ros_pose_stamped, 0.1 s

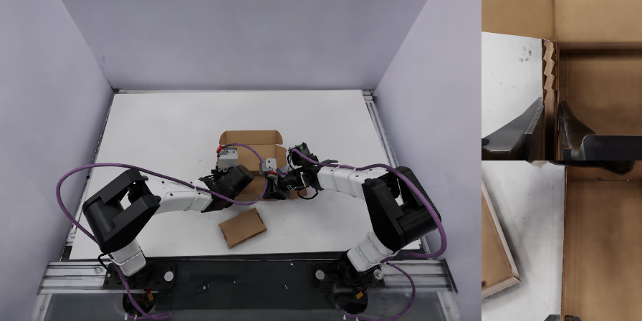R 246 -72 46, -3 81 -59, 100 0 -4, 2. L 293 59 37, 75 2 -66, 1 -100 -2, 6. Camera -110 9 862, 51 0 -86, 0 -100 0
right_pose: {position: {x: 0.2460, y: -0.0722, z: 0.0458}, orientation: {x: -0.637, y: -0.624, z: -0.306, w: 0.334}}
right_gripper: {position: 0.0016}
left_pose: {position: {x: 0.2934, y: 0.0594, z: 0.0373}, orientation: {x: -0.910, y: -0.001, z: -0.415, w: 0.010}}
left_gripper: {position: 0.0061}

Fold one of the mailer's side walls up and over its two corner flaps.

right_pose: {position: {x: 0.2459, y: -0.0721, z: 0.0460}, orientation: {x: -0.636, y: -0.624, z: -0.306, w: 0.335}}
right_gripper: {position: 0.0152}
left_pose: {position: {x: 0.2934, y: 0.0595, z: 0.0374}, orientation: {x: -0.910, y: -0.001, z: -0.414, w: 0.010}}
left_gripper: {position: 0.0000}
